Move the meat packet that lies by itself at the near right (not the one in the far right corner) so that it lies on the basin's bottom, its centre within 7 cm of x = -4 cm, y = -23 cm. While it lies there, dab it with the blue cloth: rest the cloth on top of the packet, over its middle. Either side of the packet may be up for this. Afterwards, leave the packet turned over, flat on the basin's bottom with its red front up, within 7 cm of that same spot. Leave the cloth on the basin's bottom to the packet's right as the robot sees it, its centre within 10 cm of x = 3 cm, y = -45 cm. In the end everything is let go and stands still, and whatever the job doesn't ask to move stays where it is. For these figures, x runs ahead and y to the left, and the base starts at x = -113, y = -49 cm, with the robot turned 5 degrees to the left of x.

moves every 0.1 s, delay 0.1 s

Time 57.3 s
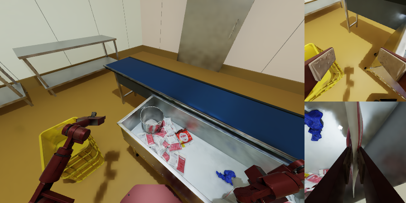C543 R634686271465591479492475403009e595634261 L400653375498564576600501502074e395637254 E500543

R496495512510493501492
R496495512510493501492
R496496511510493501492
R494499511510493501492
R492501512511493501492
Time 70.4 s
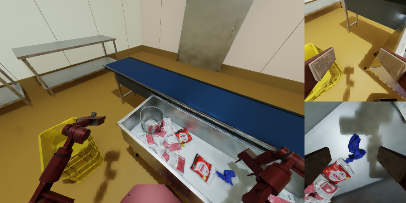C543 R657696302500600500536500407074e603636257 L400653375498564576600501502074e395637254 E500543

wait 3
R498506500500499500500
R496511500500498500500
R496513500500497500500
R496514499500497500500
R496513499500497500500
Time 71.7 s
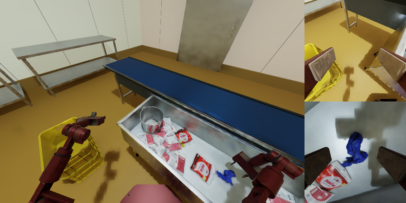C543 R654707302500600500542500409074e601637254 L400653375498564576600501502074e395637254 E500543

R496513500500497500500
R497513499500497500500
R497513499500497500500
R496513500
R496514500500498500500
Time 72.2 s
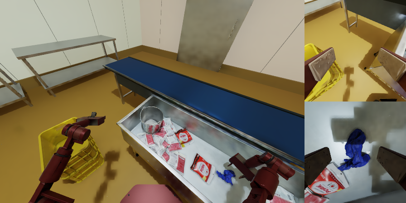C543 R652715302500600499547499412074e601637252 L400653375498564576600501502074e395637254 E500543

R497510499
R498510499500498500500
R499513500
R499513500
R499513500500499500500
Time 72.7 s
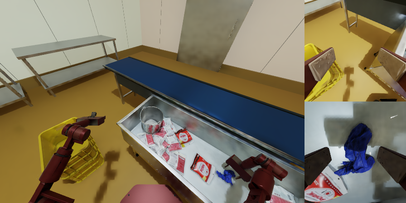C543 R650721302500600499550499413074e600637252 L400653375498564576600501502074e395637254 E500543

R499510500
R499510500
R500512500
R500513500
R500509500
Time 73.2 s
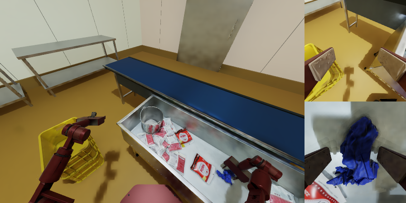C543 R650728302500600499551500414074e601637252 L400653375498564576600501502074e395637254 E500543

R500504500500500500495
R501503499500500500495
R501502500500500500495
R500501500500500500495
R500501500500500500495
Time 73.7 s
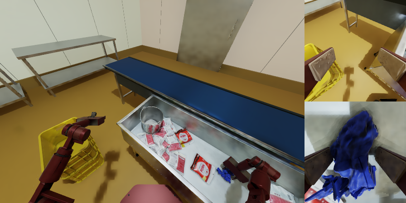C543 R650730302500600500551500414067e602637252 L400653375498564576600501502074e395637254 E500543

R500500500500500500495
R500500500500500500495
R500500500500500500495
R500498500500500500495
R500496500500500500509
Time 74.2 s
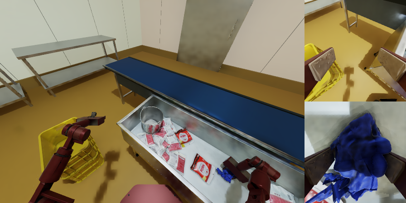C543 R650730302500600500551500414063e602637252 L400653375498564576600501502074e395637254 E500543

R500491500
R499488500
R499487500
R500486500
R500487500
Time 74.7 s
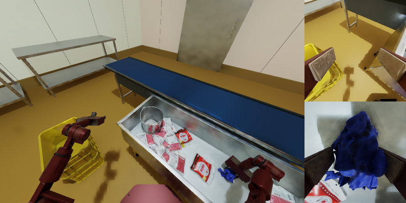C543 R651723302501600499550499414063e601637252 L400653375498564576600501502074e395637254 E500543

R500491500
R500490500
R500487500
R499486500e502501496
R499487500e502501496
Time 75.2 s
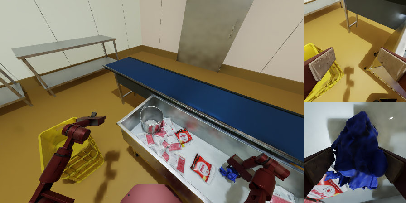C543 R650717302500600500551500414063e600637251 L400653375498564576600501502074e395637254 E500543

R500487499
R500486500
R500489500
R500495500
hold
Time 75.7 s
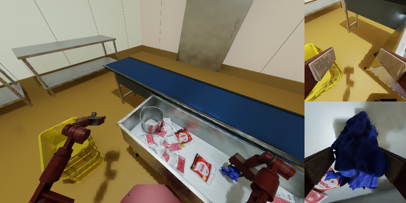C543 R651711301500600500550499413063e600638250 L400653375498564576600501502074e395637254 E500543

hold
hold
R494500501
R489500502
R486500502
R486500502
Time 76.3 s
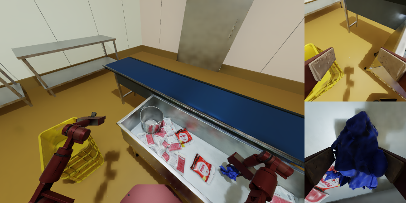C543 R647711302500600500551500414063e597638250 L400653375498564576600501502074e395637254 E500543

R486501502
R486501502
R486500502
R487500502
R487501502
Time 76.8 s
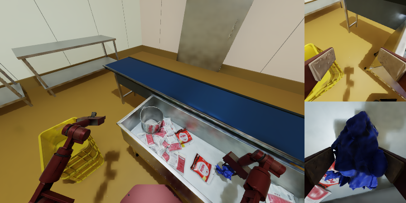C543 R639711303500600500551500414063e592638250 L400653375498564576600501502074e395637254 E500543

R487500502
R487500502
R486501502
R486500502
R486500502
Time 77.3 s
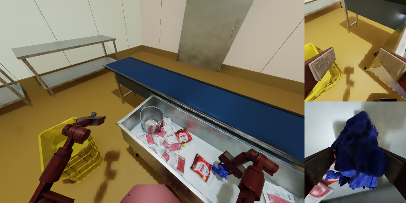C543 R633711304500600500551500414063e588637249 L400653375498564576600501502074e395637254 E500543

R486500502
R487500502
R488500502
R487501502
R486501502e498501495
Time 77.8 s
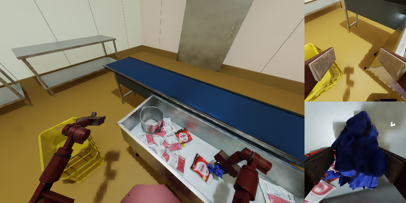C543 R625711306500600500551500414063e583637248 L400653375498564576600501502074e395637254 E500543

R486500502e499501494
R487500502
R487501502
R486501502
R488500502
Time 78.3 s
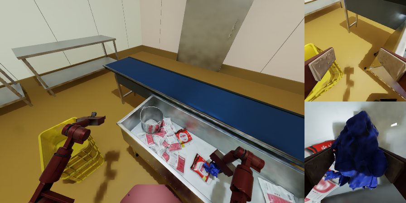C543 R618711307500600499551499414063e580637246 L400653375498564576600501502074e395637254 E500543

R489502501e502502495
R488504502e504502494
R490504501
R491504501
R491504501
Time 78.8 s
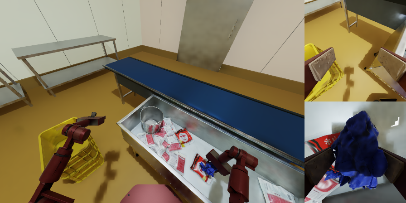C543 R613713308500600500551499414063e579637244 L400653375498564576600501502074e395637254 E500543

R492503501
R493503501e505502496
R495502501e508503496
R499503500
R498505500
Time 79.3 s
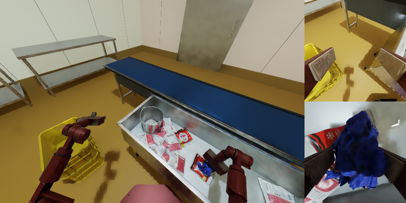C543 R609714308500600500551500414063e579637243 L400653375498564576600501502074e395637254 E500543

R498505500
R498504500
R498504500
R499504501e508502497
R499504500e509503497
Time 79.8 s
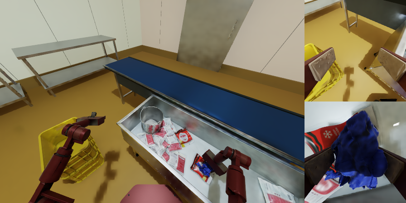C543 R607717309500600500551500414063e580638243 L400653375498564576600501502074e395637254 E500543

R500502499
R500502500
R500503500
R500503500
R500503500
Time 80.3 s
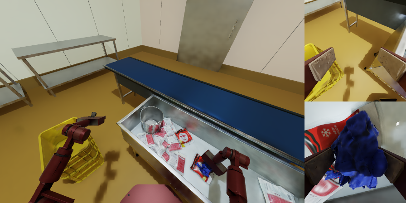C543 R607718308500600499551499414063e582638242 L400653375498564576600501502074e395637254 E500543

R500503500
R500502500e506502498
R500502500e507502498
R500503500
R500503500
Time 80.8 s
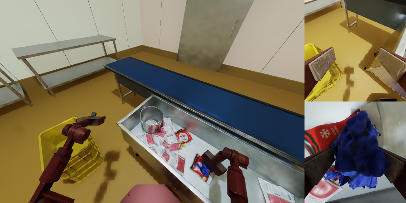C543 R607720308500600499551499414063e583638242 L400653375498564576600501502074e395637254 E500543

R500502500
R500502500
R500502500
R500501500
R500501499
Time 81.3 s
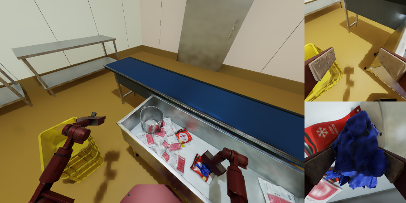C543 R607720308500600499551499414063e583639242 L400653375498564576600501502074e395637254 E500543

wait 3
R500501500
R500503500
R500503500
R500503500
R501503500
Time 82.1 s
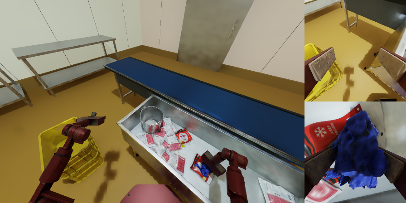C543 R607722308500600499551499414063e584639242 L400653375498564576600501502074e395637254 E500543

R501503499
R500502500
hold
R500501500
hold
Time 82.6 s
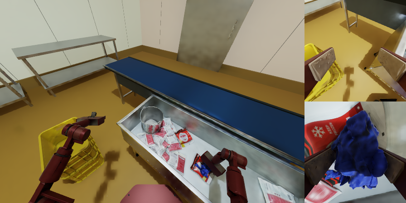C543 R607723308500600499551499414063e584639242 L400653375498564576600501502074e395637254 E500543

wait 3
R501494499
R502488499
R502487499
R501487499
R501487498
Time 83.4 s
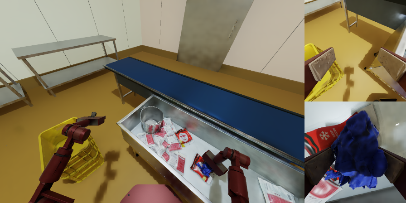C543 R609717308501600500550499413063e584639241 L400653375498564576600501502074e395637254 E500543

R501493499
R505496498
R510494495
R511494494
R511494495
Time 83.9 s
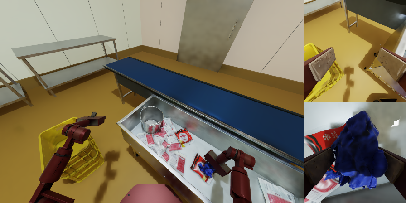C543 R611714307500600500551499414063e585639240 L400653375498564576600501502074e395637254 E500543

R510495495
R511498495
R512500494
R513500494
R513501494
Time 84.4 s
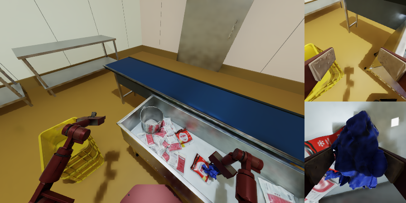C543 R617712304500600500551499414063e588640238 L400653375498564576600501502074e395637254 E500543

R512501494
R512500494
R513500494
R510501495
R510501495
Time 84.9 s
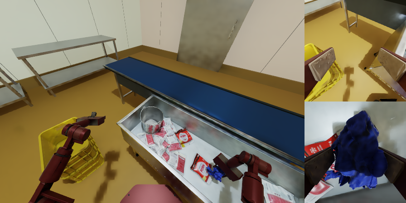C543 R624712300500600499551499414063e592640237 L400653375498564576600501502074e395637254 E500543

R512501495
R512500494
R512500494
R512501494
R513501494
